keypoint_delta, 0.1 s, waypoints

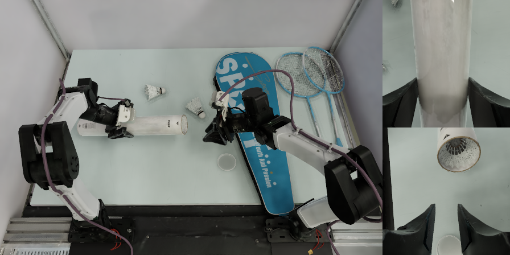R 31 799 448, -91 39 15, 23 16 96, 30. L -222 848 510, 77 63 10, -7 23 -97, 63. Camera 947, -2 86 51, 100 2 0

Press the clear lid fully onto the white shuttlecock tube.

R498511495509531493544557518 L500500500501497513499504484
